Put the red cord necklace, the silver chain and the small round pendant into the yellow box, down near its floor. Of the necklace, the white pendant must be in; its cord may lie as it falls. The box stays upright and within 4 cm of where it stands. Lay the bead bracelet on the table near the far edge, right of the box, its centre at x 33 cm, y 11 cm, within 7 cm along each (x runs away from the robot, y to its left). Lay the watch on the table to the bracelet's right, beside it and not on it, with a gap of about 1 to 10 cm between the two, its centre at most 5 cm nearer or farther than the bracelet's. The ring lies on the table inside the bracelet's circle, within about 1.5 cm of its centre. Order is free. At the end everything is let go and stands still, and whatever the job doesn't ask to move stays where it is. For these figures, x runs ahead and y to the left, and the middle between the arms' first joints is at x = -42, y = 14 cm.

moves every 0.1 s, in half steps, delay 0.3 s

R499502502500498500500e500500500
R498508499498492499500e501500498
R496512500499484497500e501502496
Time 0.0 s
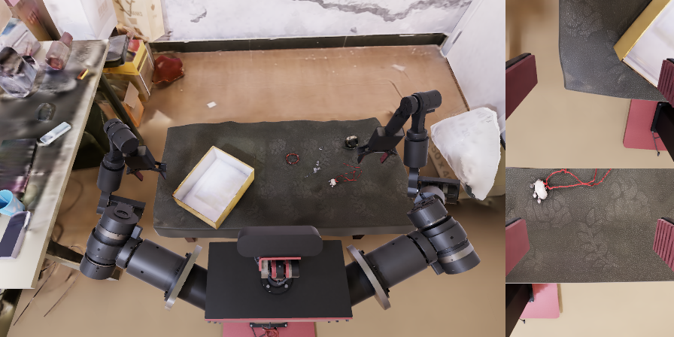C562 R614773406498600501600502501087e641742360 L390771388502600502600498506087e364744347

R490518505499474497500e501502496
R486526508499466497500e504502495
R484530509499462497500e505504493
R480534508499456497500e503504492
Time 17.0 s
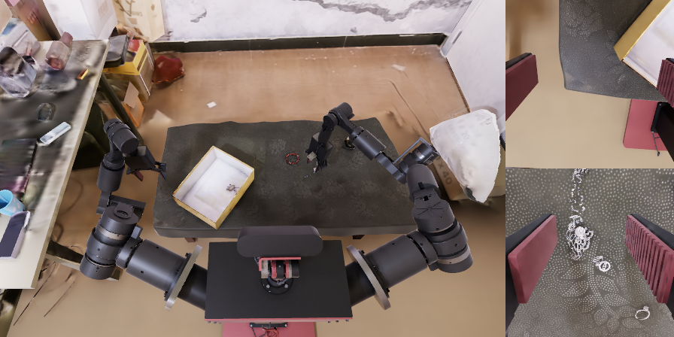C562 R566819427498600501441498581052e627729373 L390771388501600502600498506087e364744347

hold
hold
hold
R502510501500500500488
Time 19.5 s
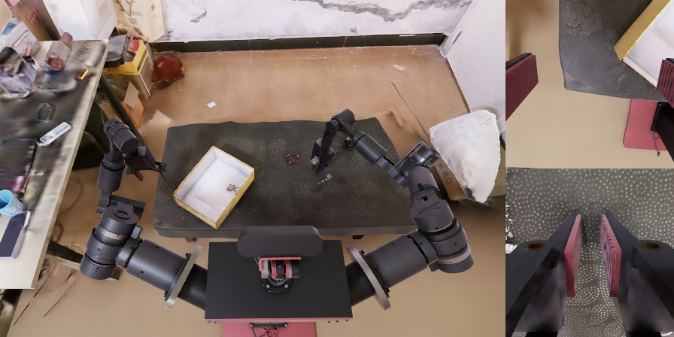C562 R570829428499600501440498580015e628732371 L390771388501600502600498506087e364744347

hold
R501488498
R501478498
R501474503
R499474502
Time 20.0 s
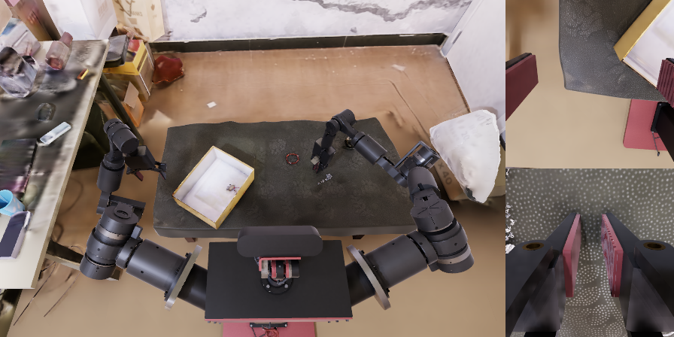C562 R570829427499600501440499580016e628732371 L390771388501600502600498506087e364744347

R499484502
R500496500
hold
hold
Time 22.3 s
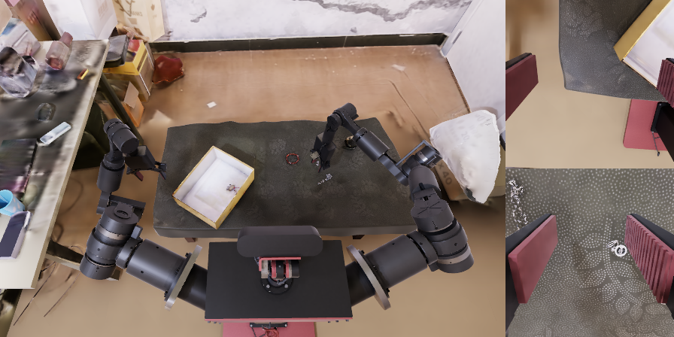C562 R569819427499600501455498590052e629731371 L390771388501600502600498506087e364744347

R494498500499542502500e487518489
R494498500499544502500e485520488
R494498500501546503500e488520487
R494498500501548503500e488522485
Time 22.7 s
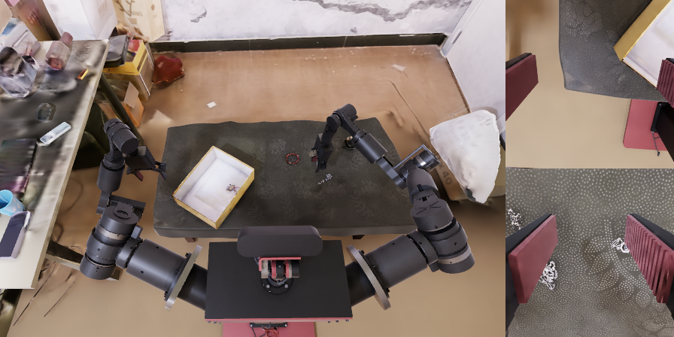C562 R568819427498600503482497598052e627734369 L390771388501600502600498506087e364744347

R496496499500552504500e487522484
R498496499499554504500e487522484
R503498499499556502500e484520486
R504498500499558502500e487522482
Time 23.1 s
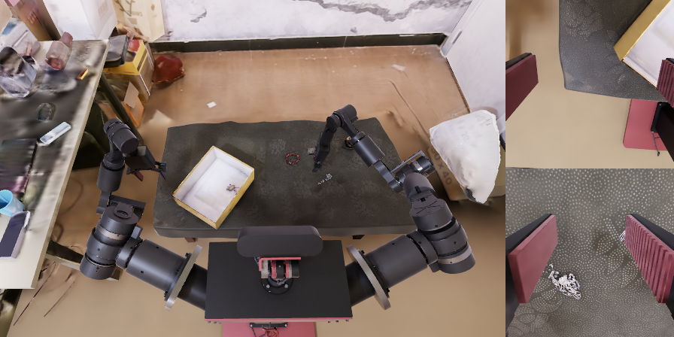C562 R566818428497600504519497598052e624739367 L390771388501600502600498506087e364744347

R507500498499558504500e487522482
R510500497499558504500e488522481
R514500497499560504500e486522480
R516500497499560504500e486522480
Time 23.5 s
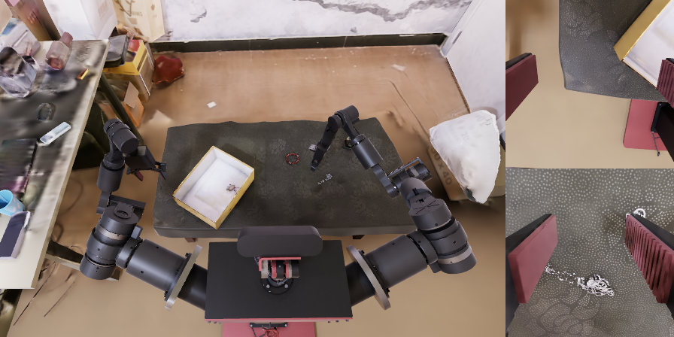C562 R567817428496600505559498581052e621743364 L390771388501600502600498506087e364744347

R518502496497560501500e485520482
R519504494497560501500e485518482
R520504492497560503500e488518481
R524504492497560501500e488518481
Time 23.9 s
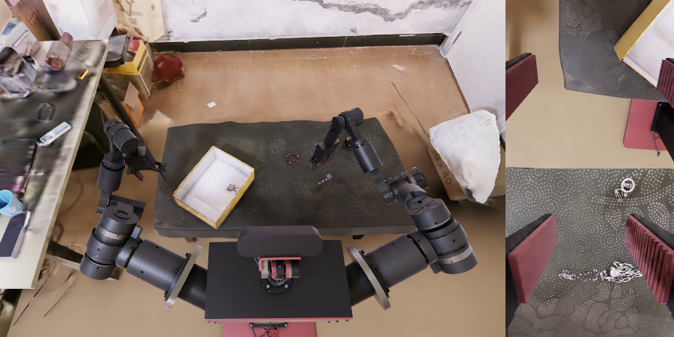C562 R570817427496600505589501545052e619747360 L390771388501600502600498506087e364744347

R525504490497558501500e487516482
R525504490496554500500e489516483
R526506488496552500500e489514483
R526506488497550501500e492514482
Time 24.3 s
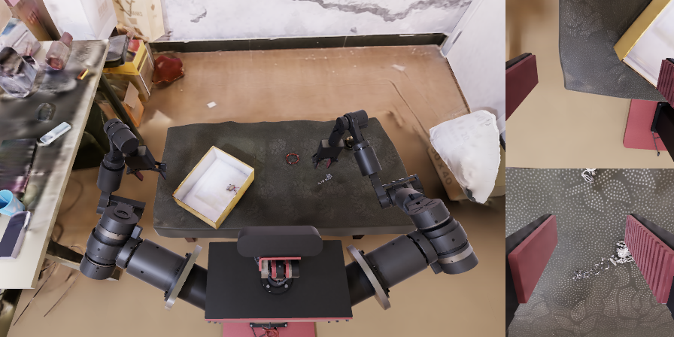C562 R575818426497600505600503501052e616751356 L390771388501600502600498506087e364744347

R526506488498548499500e492514482
R524506488496544499500e492510486
R522506487496540500500e492510486
R521506489498536499500e494510487
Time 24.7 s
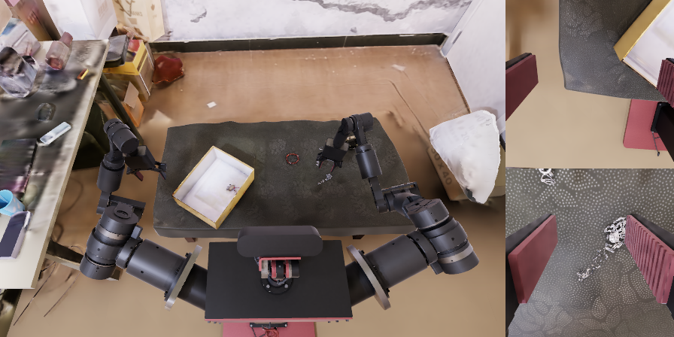C562 R580819424498600504592503462052e614754353 L390771388501600502600498506087e364744347

R519506488498530499500e496508488
R517504489498526499500e495506492
R514504492498522499500e496504494
R508504495498514499500e497502497
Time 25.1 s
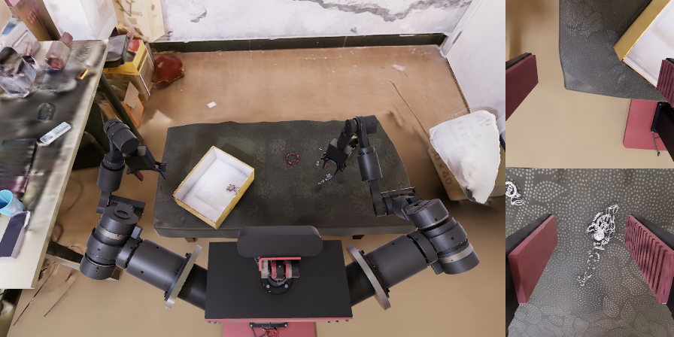C562 R585820422499600502578502437052e613756350 L390771388501600502600498506087e364744347

R506502496498508499500e499502497
Re499502497
hold
hold
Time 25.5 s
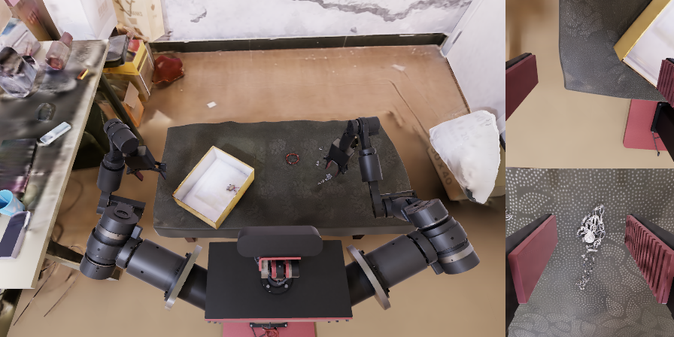C562 R587820421500600501569501427052e612756349 L390771388501600502600498506087e364744347

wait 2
R497510497500506500488
R492520493500512500488
R490524492500512500492
R491524490500510500500
